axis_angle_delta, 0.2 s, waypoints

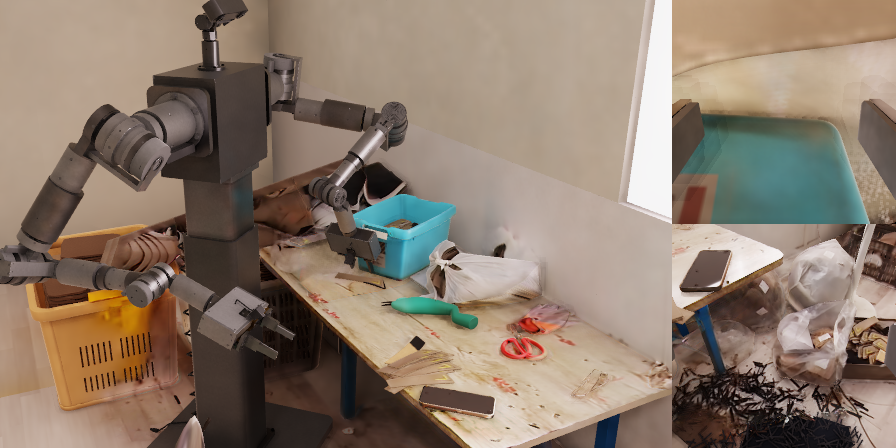R 366 -426 160, 93 -1 -37, -1 -100 1, 80. L 304 309 28, 9 47 -88, -98 20 0, 59. Camera 947 -1675 927, -32 88 -34, 94 34 0

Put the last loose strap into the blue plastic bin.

right position: 0.0 0.0 0.0; rotation: 0.79 -0.14 -0.60 0.1; gripper: 7.9
left position: 0.0 0.0 -0.3; rotation: 0.19 -0.40 0.90 0.2; gripper: 5.8
